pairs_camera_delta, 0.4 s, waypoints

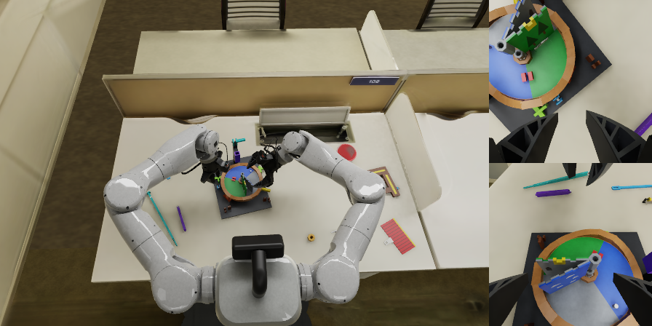R 36 57 1260, -68 50 53, -25 -84 48, 88. L -118 64 1226, 11 56 82, -41 78 -47, 39. Camera 1272, 1 -48 -87

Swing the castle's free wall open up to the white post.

R: position x=+94 y=-29 z=+2 rotation rx=-4.8 ry=+19.6 rz=+26.1 grip=-6 | L: position x=+97 y=+3 z=+12 rotation rx=-7.5 ry=+17.3 rz=+8.1 grip=-18
